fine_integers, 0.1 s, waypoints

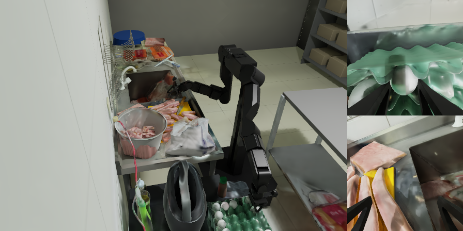R 444 -223 265, 93 1 -36, -10 -95 -30, 99. L 163 771 104, 0 14 -99, 9 99 14, 40. Camera 767 1511 1325, -17 -79 -59, -98 20 0
44382,-22330,26497,-24147,3736,-16535,9892,16330,77124,10389,-1353,-31256,-2141,3993

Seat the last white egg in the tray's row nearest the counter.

44382,-22330,26497,-24147,3736,-16535,9896,16344,77174,10886,-1411,-31342,-2101,3474
